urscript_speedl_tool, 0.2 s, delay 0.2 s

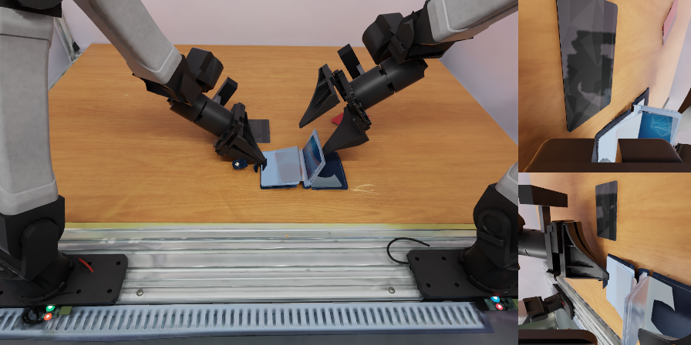R 109 341 425, -79 61 -4, 61 79 0, 74. L 13 411 436, 81 58 -5, 58 -81 5, 0. Camera 425, 2 71 70, 100 -2 0

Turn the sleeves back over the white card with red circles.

speedl(in_tool([-0.001, -0.039, 0.029, -0.09, 0.02, 0.01]), a=5) # right
rq_move(1) # right
speedl(in_tool([0.000, 0.000, 0.000, 0.00, -0.01, -0.02]), a=5) # left
rq_move(249) # left
